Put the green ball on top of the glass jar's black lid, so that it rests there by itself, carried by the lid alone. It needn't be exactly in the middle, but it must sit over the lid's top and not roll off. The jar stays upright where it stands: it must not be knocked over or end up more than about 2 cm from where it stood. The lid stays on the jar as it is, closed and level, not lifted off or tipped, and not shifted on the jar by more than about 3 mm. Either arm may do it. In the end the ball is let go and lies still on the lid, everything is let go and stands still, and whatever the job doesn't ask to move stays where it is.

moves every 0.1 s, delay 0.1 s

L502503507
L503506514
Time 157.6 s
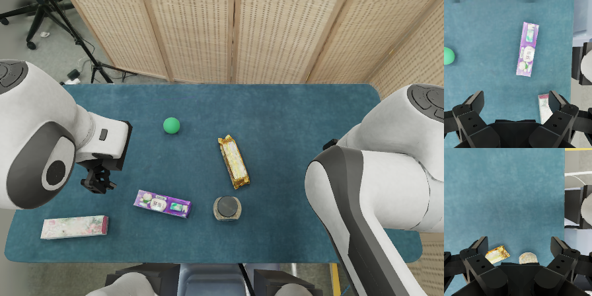C568 R560643286498600496490496401085e553554171 L435639293501600499493499400085e427555175

L506512526
L509518537
L513526551
L517532562497500500500
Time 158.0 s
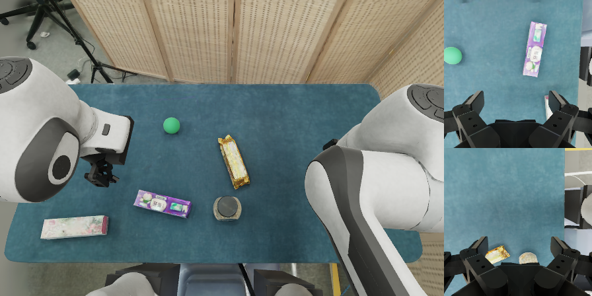C568 R560643286498600496490496401085e553554171 L435641299501600503493503400085e428553180

L521540573496500500500
L524546579496499500500
L526551582496499500500
L527554583496499500500
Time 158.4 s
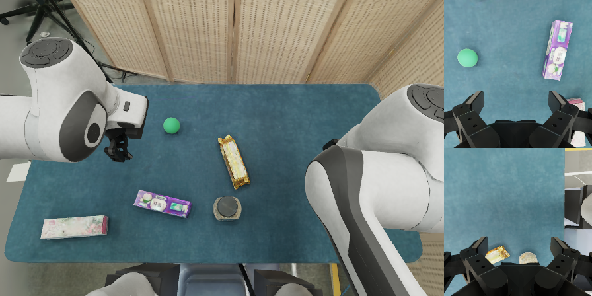C568 R560643286498600496490496401085e553554171 L439650317500600503492503400085e429547202

L526558581496499500500
L524560579497499500500
L521563572497499500500
L518565565
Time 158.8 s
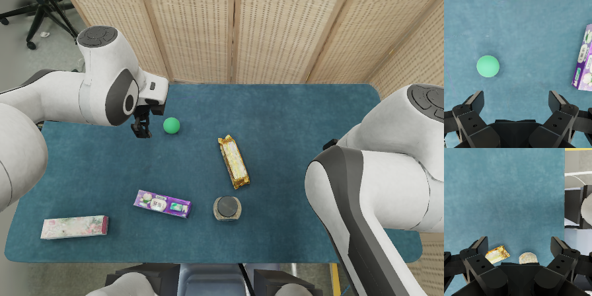C568 R560643286498600496490496401085e553554171 L444665339501600502492502400085e432549232

L515563552
L512561541
L509552528
L507543519
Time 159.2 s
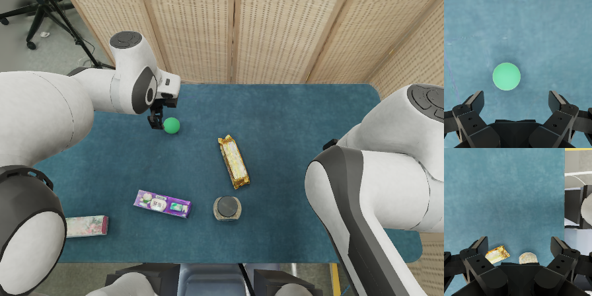C568 R560643286498600496490496401085e553554171 L448683353502600500492500400085e434557252

L505530512
L503519507
L502510505
L502505504
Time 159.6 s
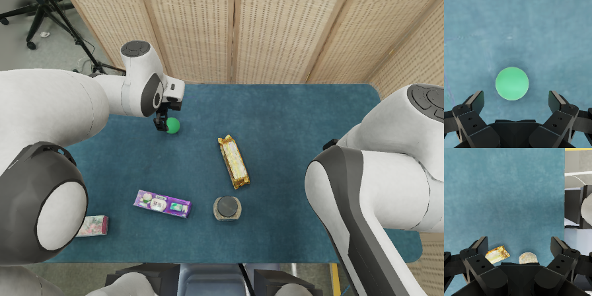C568 R560643286498600496490496401085e553554171 L449691356502600499492499400085e434562260

L502504504
L502504503
L502505502
L502505502
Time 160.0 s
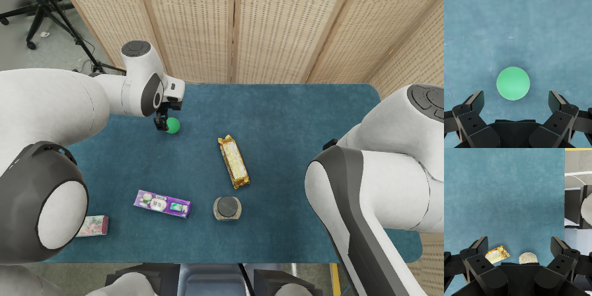C568 R560643286498600496490496401085e553554171 L449691357502600500493500400085e434562260

L502505502
L501504502
L500502502
hold
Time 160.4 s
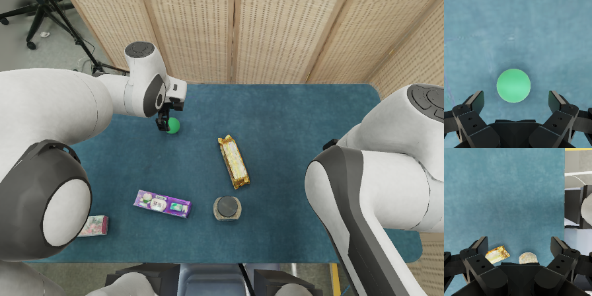C568 R560643286498600496490496401085e553554171 L449693357501600499493499400085e435563261

hold
L498498500
L498499499
L498499499
L499499499
L499499499
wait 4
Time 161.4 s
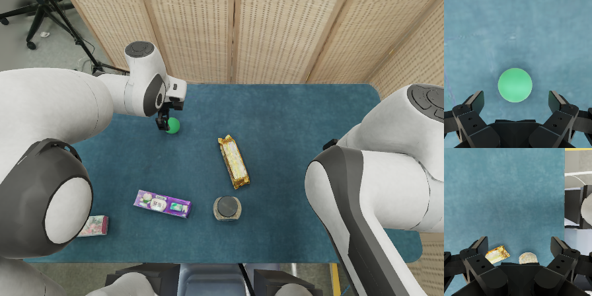C568 R560643286498600496490496401085e553554171 L449693358501600500493500400085e435563262

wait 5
L499508500
L499516501
L499528502
L499540502
L500545503
L500545502
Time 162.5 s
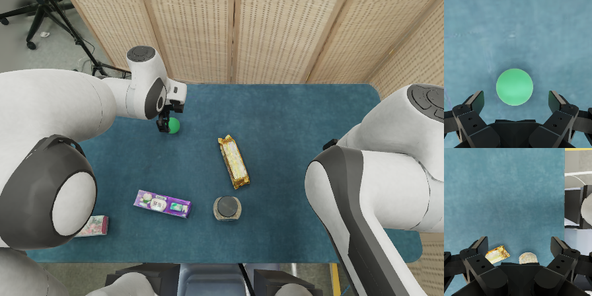C568 R560643286498600496490496401085e553554171 L449698357500600499493499400085e435565264

L500538503
L501530504
L501520506
L501514507
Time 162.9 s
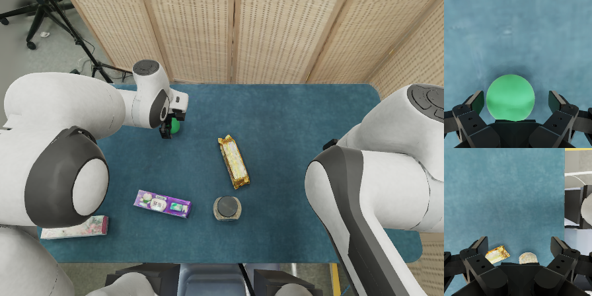C568 R560643286498600496490496401085e553554171 L448709356501600499493499400085e435570269

L501509507
L501508507
L501507506501500501469
L501507506501500501469
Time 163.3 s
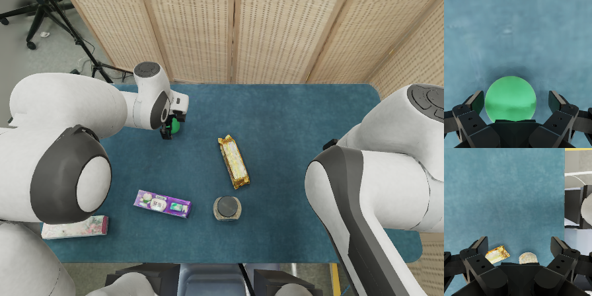C568 R560643286498600496490496401085e553554171 L448710357500600499493499400084e436571270

L501507506501500500472
L502507506501499500487
L501506505
L501505504
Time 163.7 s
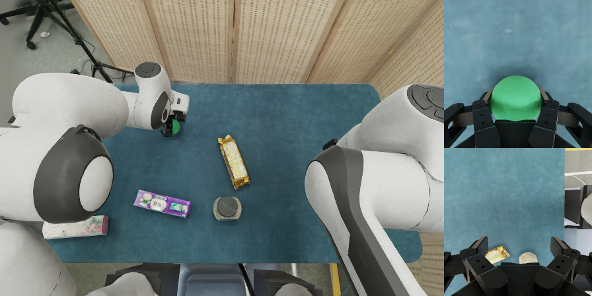C568 R560643286498600496490496401085e553554171 L448711357500600499493499400054e436571270

L501504503
L500503502
L500503501
L500502500
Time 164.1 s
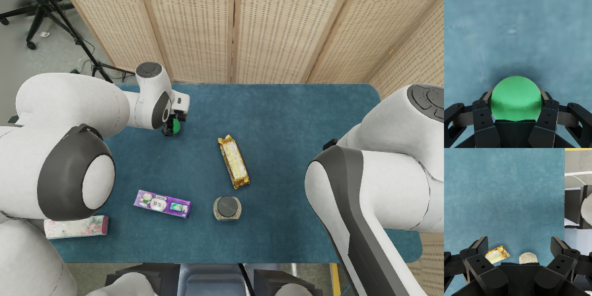C568 R560643286498600496490496401085e553554171 L449711358500600500493500400054e436572271

hold
hold
hold
hold
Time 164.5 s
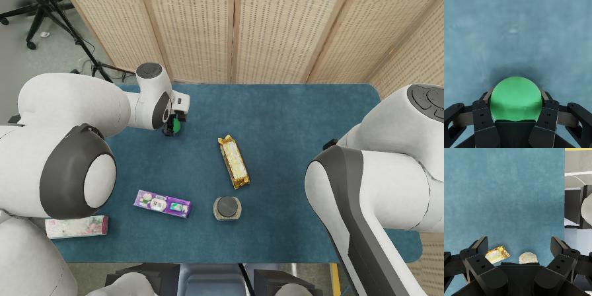C568 R560643286498600496490496401085e553554171 L449712358500600500493500400054e436572271

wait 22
L500492498
L500485498
L503471494
L505459492
L512446482
L518438471
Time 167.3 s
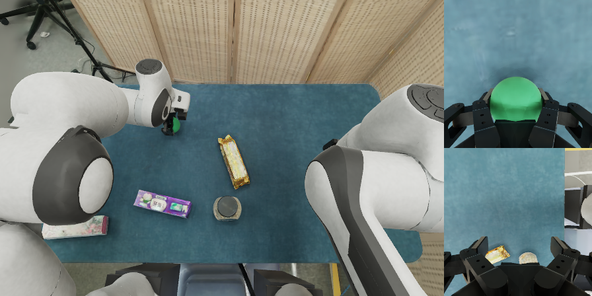C568 R560643286498600496490496401085e553554171 L449707357499600498493498400054e436569268

L527437455
L534439443
L539447433
L541454428
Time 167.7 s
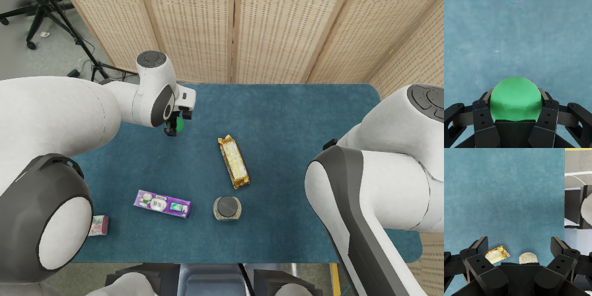C568 R560643286498600496490496401085e553554171 L457691347499600498494498400054e437559255

L542462425
L542467424
L542473424
L543476425
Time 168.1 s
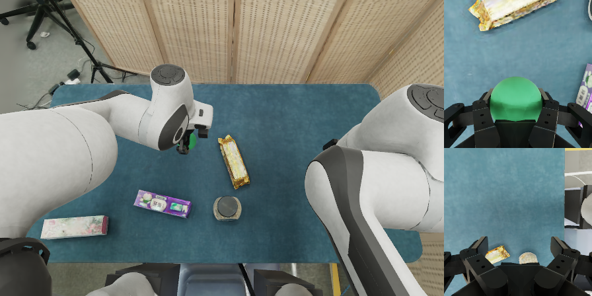C568 R560643286498600496490496401085e553554171 L471682327498600498493498400054e438551237

L544480425
L545483425502500497500
L544487427502500497500
L542490430502499497500
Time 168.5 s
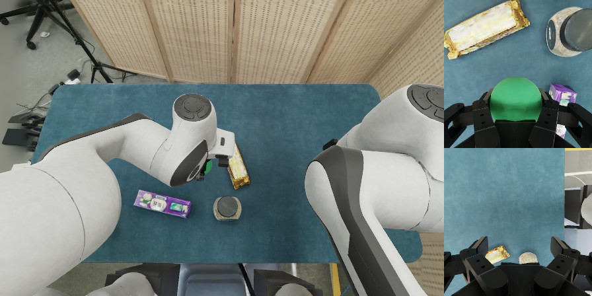C568 R560643286498600496490496401085e553554171 L485678305497600498493498400054e438547222

L537493439501499497500
L533495447501499497500
L526497459501499497500
L522498468502499497500
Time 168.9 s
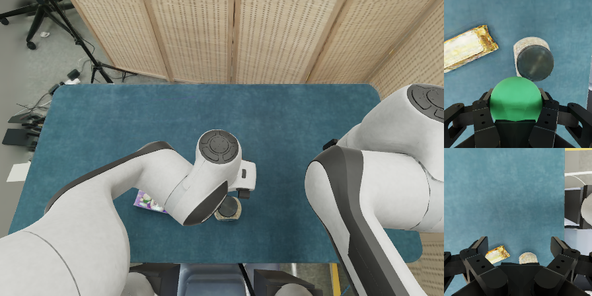C568 R560643286498600496490496401085e553554171 L496678286497600498492498400054e437546213

L516498479502499497500
L512497486502499496500
L509495493502499496500
L506494497502499496500
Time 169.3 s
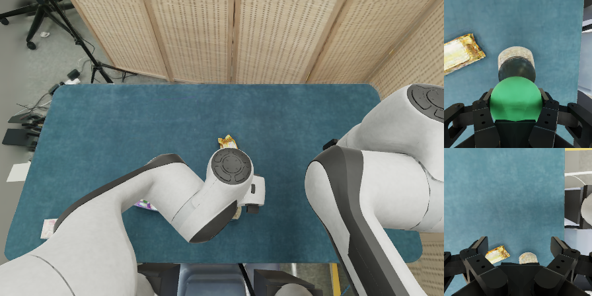C568 R560643286498600496490496401085e553554171 L500679279496600498493498400054e437546211

L506494499502499496500
L506493499502499496500
L506493499502499496500
L506494499502499496500
L504494499502500496500
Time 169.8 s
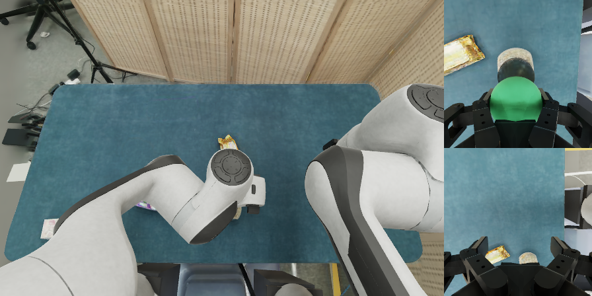C568 R560643286498600496490496401085e553554171 L500678279497600498494498400054e437546210

L502496499
L499498500
hold
L499501502
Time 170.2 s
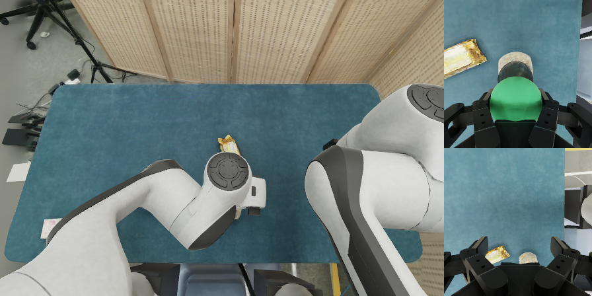C568 R560643286498600496490496401085e553554171 L501677279500600500494500400054e436546207

L500501502
L500501502
L500501502
L501501502
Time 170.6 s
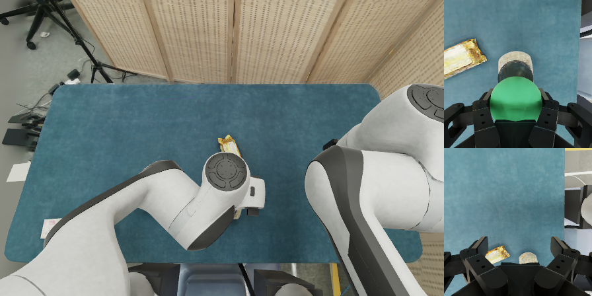C568 R560643286498600496490496401085e553554171 L501677279500600500493500400054e435547207

L501501501
L502501500
L502501500
L502501500
L502501500
L502501501
L502501501
L502501501
L502501501
L502501501
L504508501
L507514501
L507520501
L506524501
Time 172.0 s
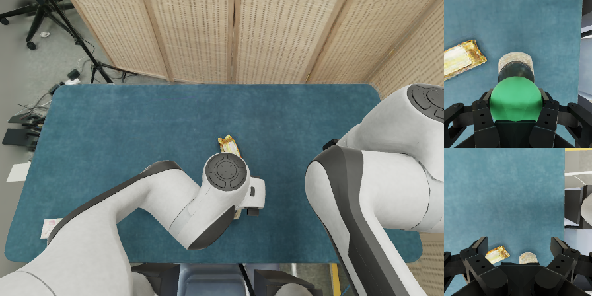C568 R560643286498600496490496401085e553554171 L501678279501600500493501400054e436547209

L504523501
L502520501
L501514502
L500510502
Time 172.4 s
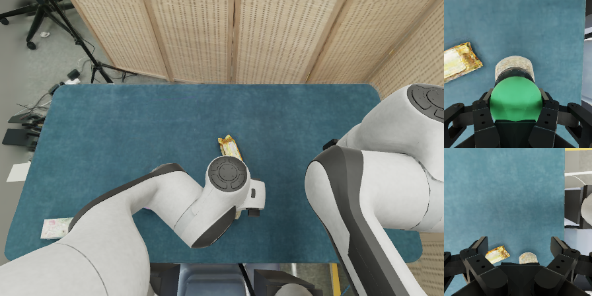C568 R560643286498600496490496401085e553554171 L503685278502600499493499400054e439547214

L500505503
L499502503
L499501503
L499500503
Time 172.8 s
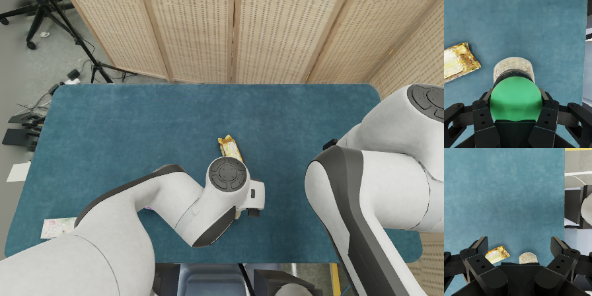C568 R560643286498600496490496401085e553554171 L503686278502600498493498400054e440547216

L499500503
L499500503
L499501502
hold
hold
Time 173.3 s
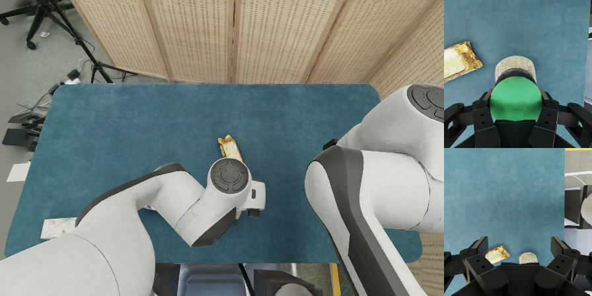C568 R560643286498600496490496401085e553554171 L503686279501600500493500400054e441547216

L500501501500500501506
L500500500500500501506
L500500500500500500512
L500500500499500500506
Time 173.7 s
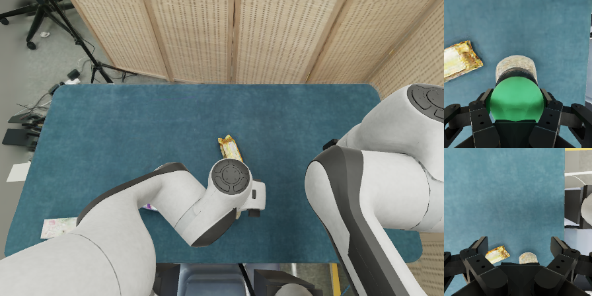C568 R560643286498600496490496401085e553554171 L503686279500600500493500400060e441547216

L500499500499500500515
L500499500499500500510
L500498499499500500518
L500497499499500500509
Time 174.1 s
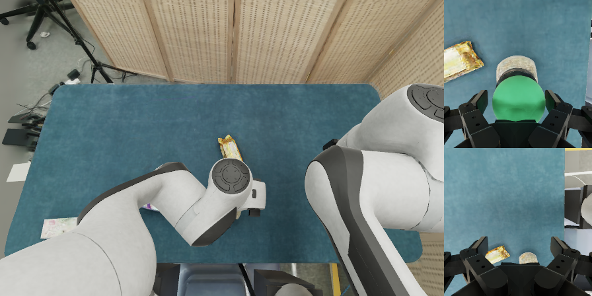C568 R560643286498600496490496401085e553554171 L503686279500600500493500400076e441547217

L499492499499500500508
L499487498
L499474498
L498461498
